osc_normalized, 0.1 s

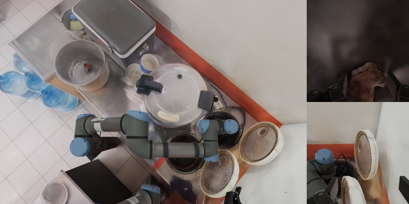R 466 -377 569, 85 -2 -53, -1 -100 2, 87. L 686 -203 76, -3 5 -100, -87 -49 0, 60. Camera 365 30 1225, 15 15 -98, 71 -70 0

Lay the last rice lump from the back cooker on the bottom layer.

[0.000, 0.000, 0.000, 0.000, 0.000, 0.000, -0.99, 0.000, 0.000, 0.000, 0.000, 0.000, 0.000, -0.38]
